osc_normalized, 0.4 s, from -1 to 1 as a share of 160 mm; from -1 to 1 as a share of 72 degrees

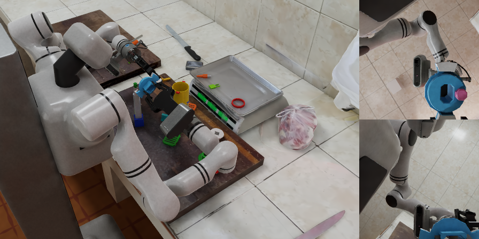R 225 -50 300, -8 99 10, 82 1 58, 32. L 260 -4 318, -8 -99 11, 53 -14 -84, 36. Camera -221 -833 1010, 42 60 -68, 82 -58 0

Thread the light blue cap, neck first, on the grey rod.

[0.000, 0.000, 0.000, 0.000, 0.000, 0.000, 0.41, -0.001, -0.053, 0.005, 0.000, 0.000, 0.000, -0.19]
